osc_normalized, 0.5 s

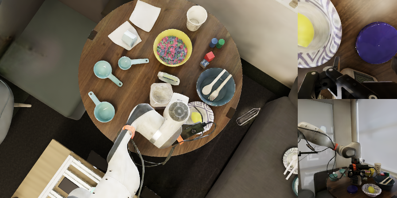R 493 -47 68, -1 1 -100, -87 50 1, 88. Camera 346 -30 1481, 12 8 -99, 55 -83 0

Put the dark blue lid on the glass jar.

[-0.052, 0.104, -0.102, -0.002, 0.000, -0.017, -0.99]
